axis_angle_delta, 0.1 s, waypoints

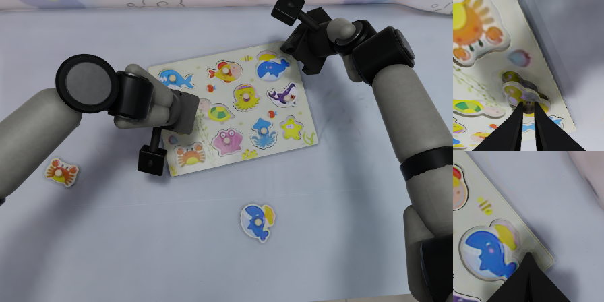R 580 -227 19, 26 44 -86, 87 -50 1, 0. L 452 3 29, 18 -7 -98, 28 96 -2, 12. Camera 292 -55 620, 14 -6 -99, -5 -100 6

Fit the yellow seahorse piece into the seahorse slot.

right position: 0.0 0.0 0.0; rotation: 0.34 0.33 0.88 0.4
left position: -0.7 -0.2 -0.6; rotation: 0.20 -0.96 -0.18 3.6; gripper: 0.5
